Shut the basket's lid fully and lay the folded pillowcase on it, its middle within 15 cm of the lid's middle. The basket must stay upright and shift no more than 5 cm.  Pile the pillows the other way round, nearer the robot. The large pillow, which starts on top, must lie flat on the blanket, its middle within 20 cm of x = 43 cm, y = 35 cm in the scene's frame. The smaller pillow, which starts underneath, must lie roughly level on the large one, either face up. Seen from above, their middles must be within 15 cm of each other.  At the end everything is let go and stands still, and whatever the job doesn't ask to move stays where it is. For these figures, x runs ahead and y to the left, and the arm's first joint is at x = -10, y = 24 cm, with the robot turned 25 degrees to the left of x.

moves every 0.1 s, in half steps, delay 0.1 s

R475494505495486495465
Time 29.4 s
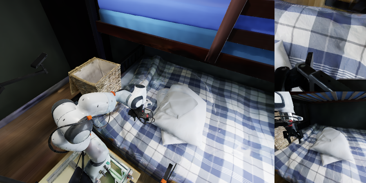C547 R506739384500597475406509534089e427625323

R451490510492472489465
R429484513487460484467
R415476512486454480476
R411470504485452479486
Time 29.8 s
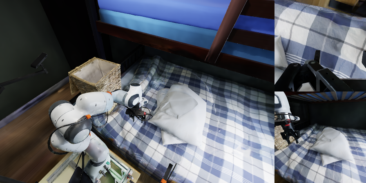C547 R500739388507596472403513522064e424625322

R412468500485454477495
R415468495485454477500
R417470495485454477500
R420470496485454477500
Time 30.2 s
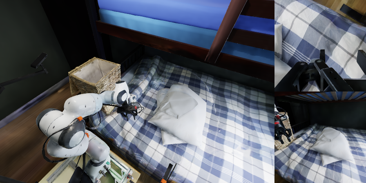C547 R486736391523592468403523497055e417626315

R422470498485454477500
R424470499485454477500
R426470499483452477500
R427470501483452477500
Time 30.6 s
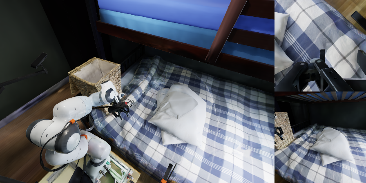C547 R473734393539587469409531473055e413629307

R427468503483452477500
R427468503483452477500
R429468504483450477500
R430468506483450477500
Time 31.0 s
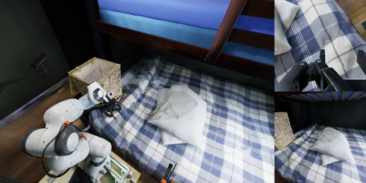C547 R461731395553580474421536450055e412631302

R430468506483450477500
R430468508483452477500
R431468510483452477500
R429466513485452475500
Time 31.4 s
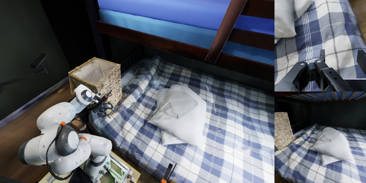C547 R448728397566573482439538430055e413632298

R428464515485452475500
R422462518487452476500
R419460523489452476500
R413460526491454475500
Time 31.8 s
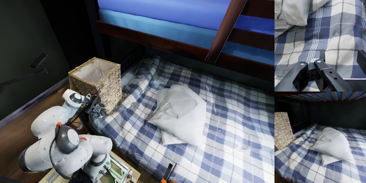C547 R437726399576565496462539416055e414633295

R410460527491454475500e511492512
R435468522492468481500
R433470522494468481500
R430470527496468480500
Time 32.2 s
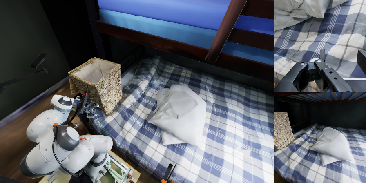C547 R425722402581557512485540410055e416633294

R441474522496474482500
R431472522498470482500
R423470524500468480500
R433472522501472484500
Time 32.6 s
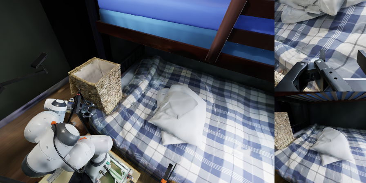C547 R416720405583551524502540408055e416632296

R423470524502470481500
R418468527504468481500
R428472525503472483500
R419474525505470483500
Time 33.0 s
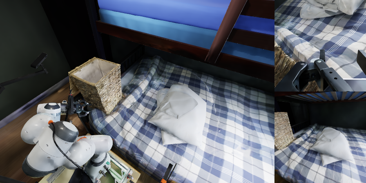C547 R405717408581544538519541411055e415632297

R414472528507468482500
R424476526505472485500
R417476525507470486500
R412476528507466484500
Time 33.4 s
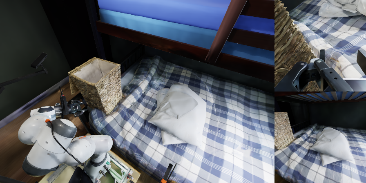C547 R395715411578536551536541416055e414631299

R420478527507470486500
R414480528507468486500
R408478531507466486500
R419482531506470491500
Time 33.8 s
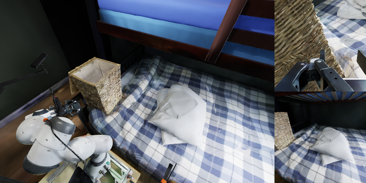C547 R384712414571528565553540425055e413631300

R415482532508470488500
R409480535508468488500
R419482533506472491500
R415482534506470491500
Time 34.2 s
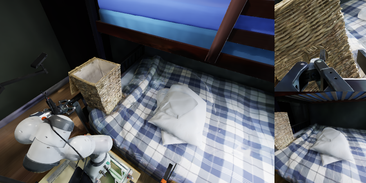C547 R372709417561521577567538436055e411631302

R409480535508468488500
R419482531506472489500
R417484532506470489500
R417482532506470489500
